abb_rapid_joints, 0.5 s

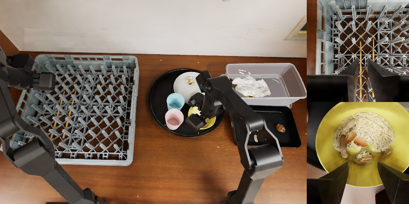R joints 12 116 88 -70 3 -25, 341 -181 46, -12 -7 -99, 59 -81 -1, 47. L joints 32 127 132 -76 12 33, 434 477 200, 38 0 -92, -3 -100 -1, 13. Camera 56 40 805, 44 0 -90, 0 -100 -1
T_ROB_R: MoveAbsJ [11.8,115.9,87.9,-69.8,2.6,-24.5], vmax, fine, tool0;
T_ROB_R: g_MoveTo 46.9;
T_ROB_L: MoveAbsJ [32.2,126.5,132.3,-76.5,11.6,32.6], vmax, fine, tool0;
T_ROB_L: g_MoveTo 13.4;

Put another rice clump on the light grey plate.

T_ROB_R: MoveAbsJ [11.7,117.2,85.0,-65.0,2.9,-22.0], vmax, fine, tool0;
T_ROB_R: g_MoveTo 46.6;
T_ROB_L: g_MoveTo 13.5;
